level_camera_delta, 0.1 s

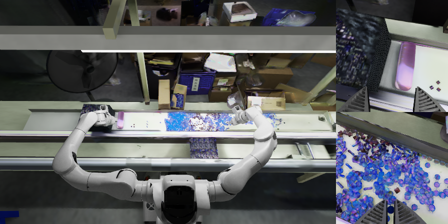R 506 1329 791, -13 93 34, 93 0 36, 10. L -428 1195 726, -10 88 46, 98 1 20, 71. Camera 1381, 0 83 56, 100 0 0

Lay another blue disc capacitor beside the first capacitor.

R437494501502493502497 L500500500500500500501
